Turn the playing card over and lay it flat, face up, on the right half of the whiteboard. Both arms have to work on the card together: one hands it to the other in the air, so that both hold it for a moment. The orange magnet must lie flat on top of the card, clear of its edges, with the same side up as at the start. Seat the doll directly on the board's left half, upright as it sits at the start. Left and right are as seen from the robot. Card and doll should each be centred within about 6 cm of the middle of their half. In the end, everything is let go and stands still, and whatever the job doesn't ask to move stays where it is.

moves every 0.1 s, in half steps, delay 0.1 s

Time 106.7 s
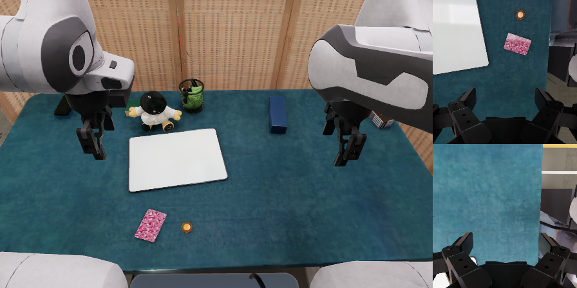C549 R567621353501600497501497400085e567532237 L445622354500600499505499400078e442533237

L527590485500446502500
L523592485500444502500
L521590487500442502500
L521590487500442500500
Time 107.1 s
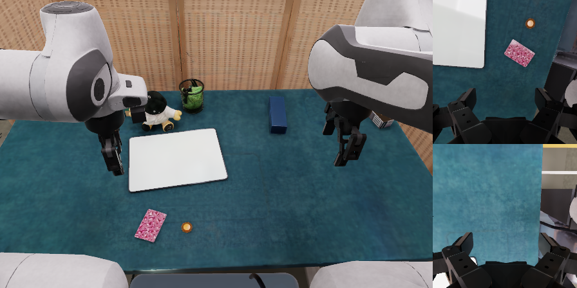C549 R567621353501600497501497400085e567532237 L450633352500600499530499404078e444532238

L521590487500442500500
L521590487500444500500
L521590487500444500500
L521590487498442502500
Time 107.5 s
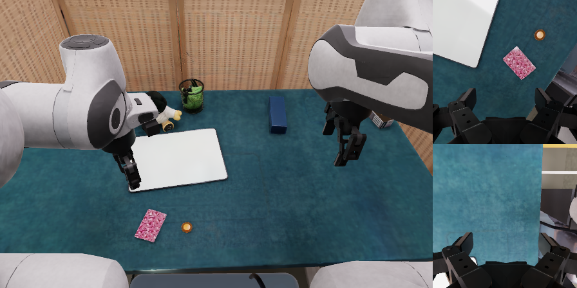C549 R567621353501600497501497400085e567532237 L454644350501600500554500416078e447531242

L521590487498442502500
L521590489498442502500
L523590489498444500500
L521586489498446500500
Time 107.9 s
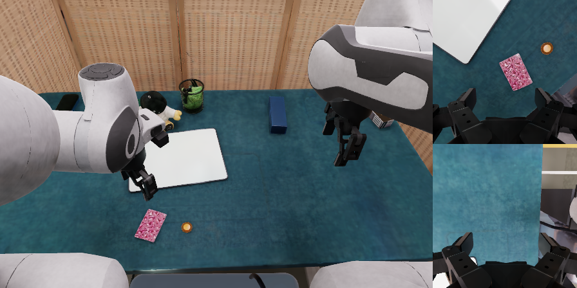C549 R567621353501600497501497400085e567532237 L458655348500600501575501434078e449529248

L519580489498452500500
L515570489498458500500
L512560491498464500500
L508550492498470500500
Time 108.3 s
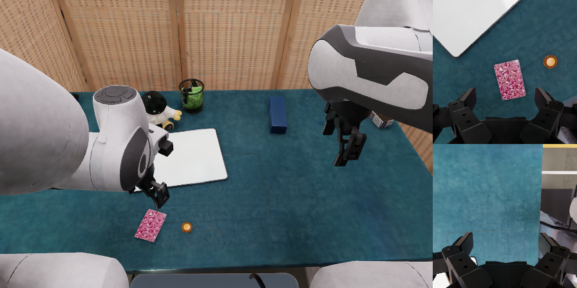C549 R567621353501600497501497400085e567532237 L461665346500600501588501452078e451526257

L506544494498474500500
L504538494498478500500
L504534494498482500500
L504534494498482500500
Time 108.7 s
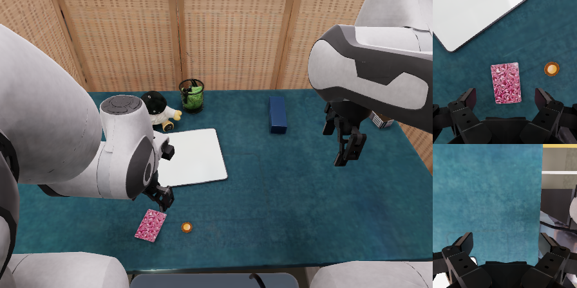C549 R567621353501600497501497400085e567532237 L463669346500600501593501462078e452525264

L504530494498484500500
L502528494498486500500
L502526494498488500500
L500522496498490500500
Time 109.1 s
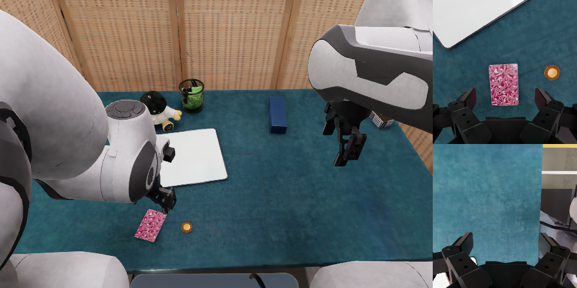C549 R567621353501600497501497400085e567532237 L464672345499600501595501467078e452525267

L498518496500492500500
L498514498500494500500e511500519
L498512498
L498512498
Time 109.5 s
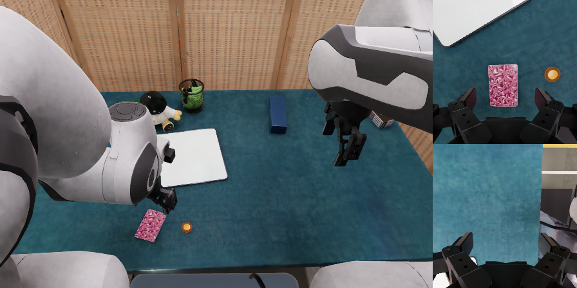C549 R567621353501600497501497400085e567532237 L464673345499600501595501470078e453525269

L496510498
L496510498
L498508498
L500506498
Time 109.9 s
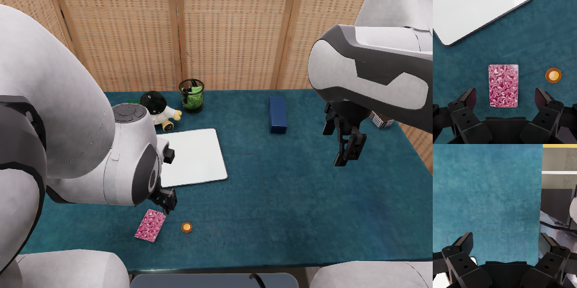C549 R567621353501600497501497400085e567532237 L464674345499600501596501471078e453525269

hold
hold
hold
hold
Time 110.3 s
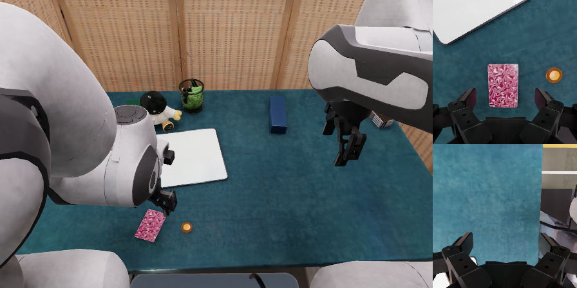C549 R567621353501600497501497400085e567532237 L464674345499600500596501471078e454525271

hold
L498516506
L497532512
L497550512
L498560510
L502560508
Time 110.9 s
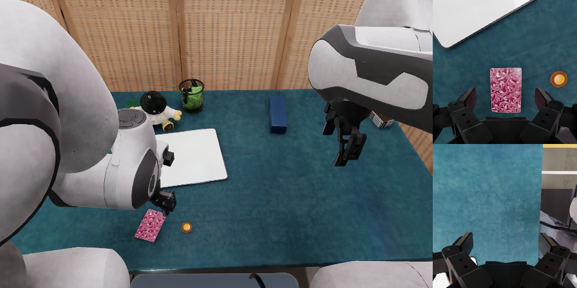C549 R567621353501600497501497400085e567532237 L463677346499600502596502471078e454525275

L510546506494496496500
L514538507496496496500
L514532507
L512528507
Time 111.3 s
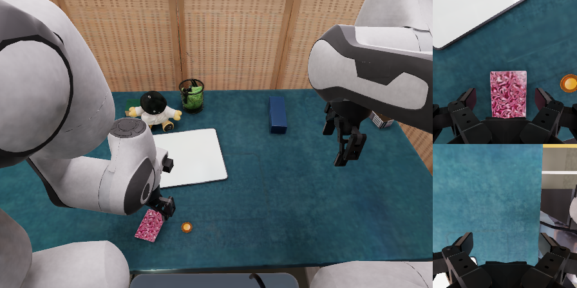C549 R567621353501600497501497400085e567532237 L462684346499600501595501470078e450526289

L510526504
L506524504498494498500
L504524504498494498500
L502520504
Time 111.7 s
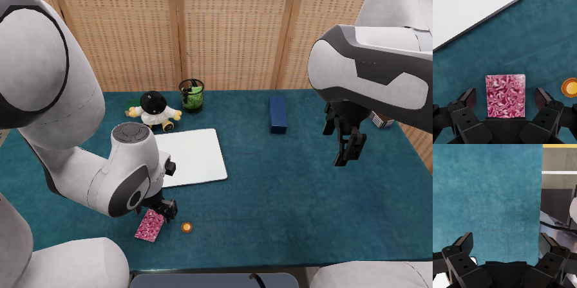C549 R567621353501600497501497400085e567532237 L463687347499600501595501469078e446527296

L504518502
L506514502
L508510502
L506506504
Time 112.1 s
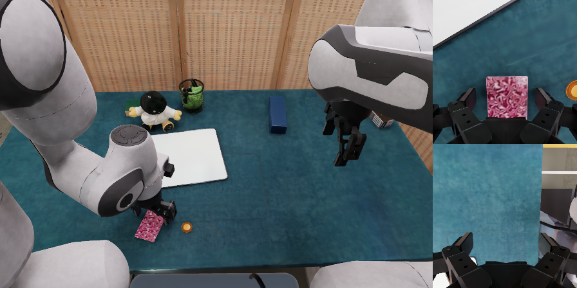C549 R567621353501600497501497400085e567532237 L462690347500600501595500470078e444529300

L506504504
L504502504
L502502504
hold
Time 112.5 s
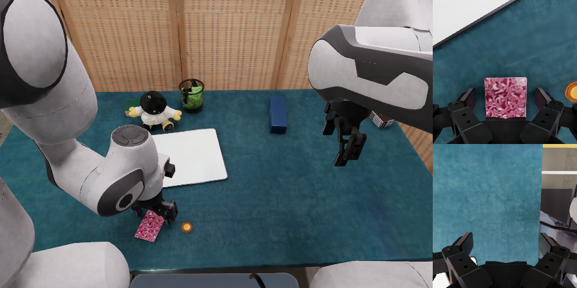C549 R567621353501600497501497400085e567532237 L463690347500600501596500471078e443529302

hold
hold
hold
hold
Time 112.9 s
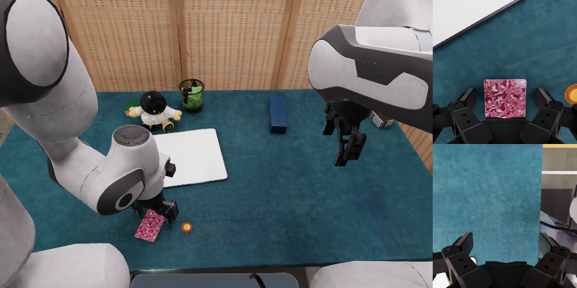C549 R567621353501600497501497400085e567532237 L463690347500600501596500472078e443529302

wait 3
L498502498
hold
hold
L500500500498500500460
